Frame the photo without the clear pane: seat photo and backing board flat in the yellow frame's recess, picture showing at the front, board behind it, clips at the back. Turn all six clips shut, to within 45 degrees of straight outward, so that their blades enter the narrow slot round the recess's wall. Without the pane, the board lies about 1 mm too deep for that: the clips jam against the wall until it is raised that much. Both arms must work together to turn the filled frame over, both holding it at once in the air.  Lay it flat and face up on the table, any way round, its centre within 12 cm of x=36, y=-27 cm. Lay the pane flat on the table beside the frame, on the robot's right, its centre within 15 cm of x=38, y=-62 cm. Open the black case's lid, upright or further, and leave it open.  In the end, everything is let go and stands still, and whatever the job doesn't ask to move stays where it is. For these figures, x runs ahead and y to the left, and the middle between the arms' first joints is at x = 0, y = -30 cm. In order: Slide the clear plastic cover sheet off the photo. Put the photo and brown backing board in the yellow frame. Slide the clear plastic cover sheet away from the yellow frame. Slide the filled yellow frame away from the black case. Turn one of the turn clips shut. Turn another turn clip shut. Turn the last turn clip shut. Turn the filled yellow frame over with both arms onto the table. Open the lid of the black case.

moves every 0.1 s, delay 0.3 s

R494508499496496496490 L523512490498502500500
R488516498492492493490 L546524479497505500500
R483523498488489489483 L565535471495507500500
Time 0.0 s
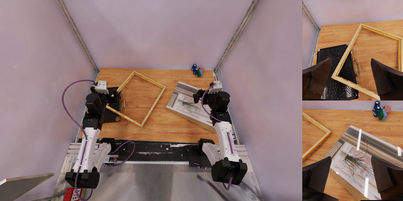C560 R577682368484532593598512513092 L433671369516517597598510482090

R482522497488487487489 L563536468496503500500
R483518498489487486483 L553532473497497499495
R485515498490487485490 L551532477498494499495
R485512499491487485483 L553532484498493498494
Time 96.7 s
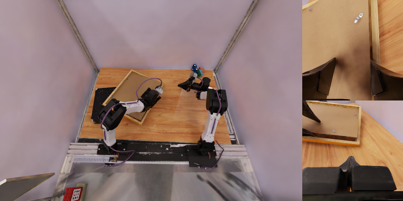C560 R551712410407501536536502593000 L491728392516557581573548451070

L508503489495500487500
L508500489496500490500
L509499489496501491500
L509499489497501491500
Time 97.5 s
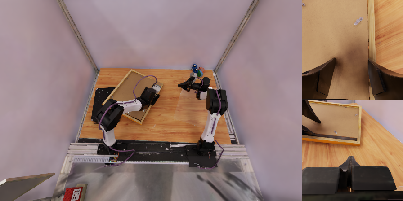C560 R551712410407501536536502593000 L492728392522558578580534451072

L507500490497501493500
L504500493498502496500
L503501496
hold
L498500501501500503500
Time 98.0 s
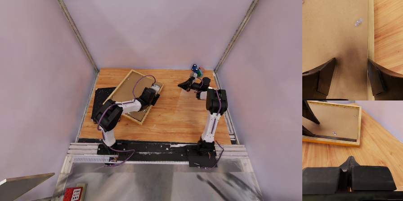C560 R551712410407501536536502593000 L494727390527559577583526451072

L498499501502500503500
L498499501502500503500
L498499501502500503500
L498499502
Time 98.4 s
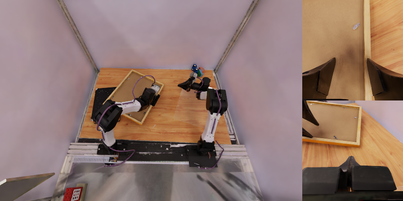C560 R551712410407501536536502593000 L495728388529559575583524450072

L498499502
L498499502
L498499502
L498500502
hold
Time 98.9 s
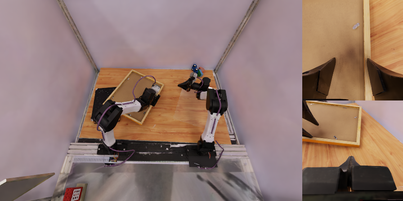C560 R551712410407501536536502593000 L495728388528559576582525449072

hold
hold
hold
R505494506498505489515 L488482503496499500493
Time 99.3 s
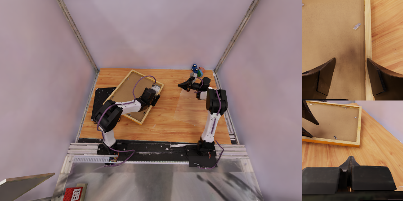C560 R551712410407501536536502593000 L494727389527559576582527450072

R510487512496510478515 L475463505492498501493
R510485494492508468529 L457454508486497503488
R509486475489504460516 L445450513483497503492
R507505446482498455526 L437464509478498504488
R503521420474493451516 L434484501472499506492
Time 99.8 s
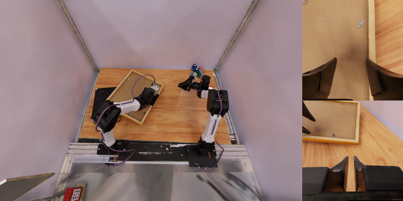C560 R553710411409508540540501592016 L490724389525562575583527450066

R500535411470490447526 L433498495469501507487
R501540409469489444515 L435503494468501506491
R493544412472487442521 L435512495469502506490
R486546421475486444511 L435517495469502505494
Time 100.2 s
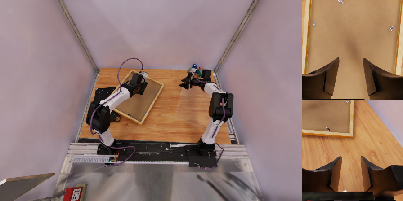C560 R555706408417534544545495589046 L469708398516570569587523456054

R481548432478490450508 L436518494471503504495
R481547441481495453500 L437515496474503502500
R483546444485503456500 L438516497477503501500
R484549443485510458500 L438517498478503500500
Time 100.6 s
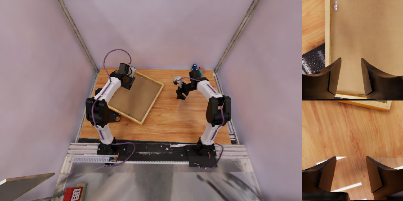C560 R546716387441578521530497595069 L446706402507585553588520456045

R497540458488512469500 L461515495483503499500
R508527476492512479500 L484512491487504497500
R515515491496510488500 L503508487490505496500
R515509497497508492500 L512504491493505495500
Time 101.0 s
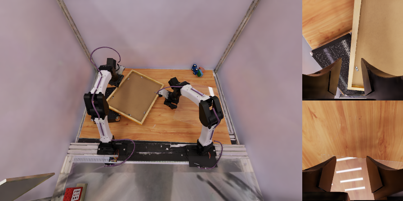C560 R534726370474596508523498597069 L423708405502592538588517456045

R511509495496505495500 L512503494495504495500
R508509494496503496500 L511503496496503495500
R506508494496502497500 L510504497496502496500
R505508495496501497500 L507504497497501497500
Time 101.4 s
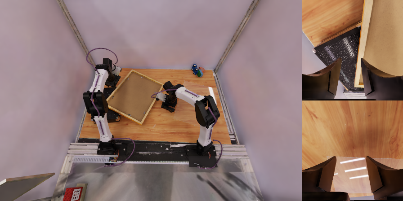C560 R534729367485599508529497596069 L419710403502595532588514454045

R502505496497500498500 L504504498
R501502498 L501502498
hold
R499497502
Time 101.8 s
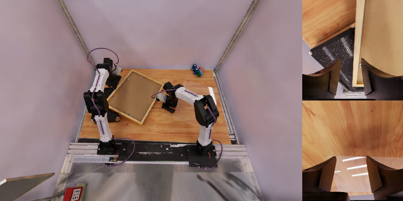C560 R536731366488599505531499595069 L421710402506596529587510451045

R498497502
R499498502
R498498502
R498498502
R499498502
R499498502
R499498503
R500504512502502501500
R502510521502504501500
R501514520501504501500
R500517516
R499515507
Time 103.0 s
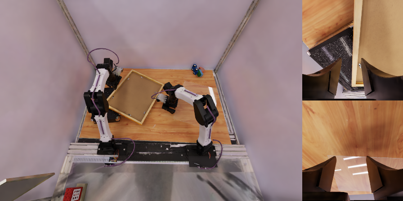C560 R537732366489599503532500595069 L422710402506596528587509451045

R498512504
R504510501
R510510497
R516509490500497500500
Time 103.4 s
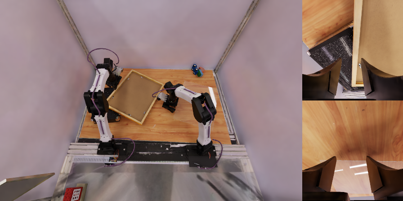C560 R538736370490599504535500594069 L422711402506596528587509451045

R518505486501495501500
R520504482500492500500
R520504480499492500500
R518504480499491500500
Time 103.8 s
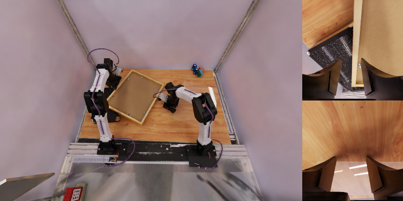C560 R540737369489599505534499594069 L422711402506596528587509451045

R517505479498490500500
R517506478498489500500
R517506479498489500500
R517506479498489500500
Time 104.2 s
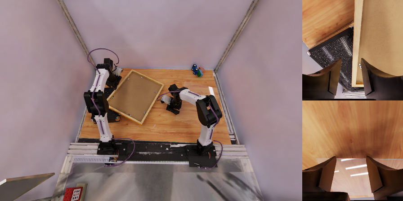C560 R545737365489599506529498596069 L422711402506596528587509451045

R518506479498489500500
R518506480498489500500
R518506480498489501500
R518506480498489501500
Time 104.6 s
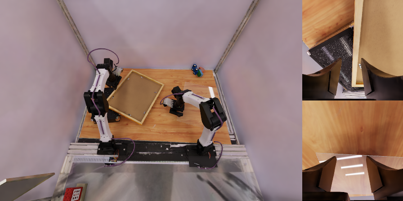C560 R550737361489599505520498598069 L422711402506596528587509451045

R518506480498489501500
R509501484498491501500
R500496488497494501500
R493487492497496501500
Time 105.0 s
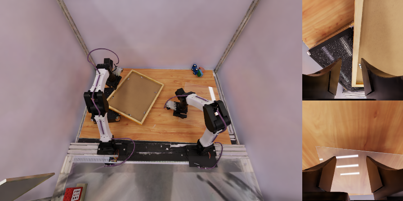C560 R556737357488599504512497599069 L422711402506596528587509451045

R490478493498497501500
R492469498500511502493
R494464499501524502493
R501463501500536502488
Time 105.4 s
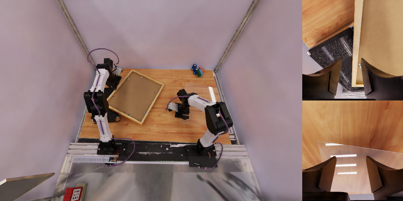C560 R558736355489599502508499600069 L422711402506596528587509451045

R506464502500543502492
R513466505499546502488
R518466507499548501492
R523465512499548501488
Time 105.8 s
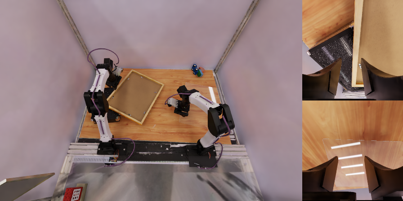C560 R556727356488599506526497596059 L422711402506596528587509451045

R525465515500548501492
R530468517499548501495
R533471519498548501500
R537475523497547501500
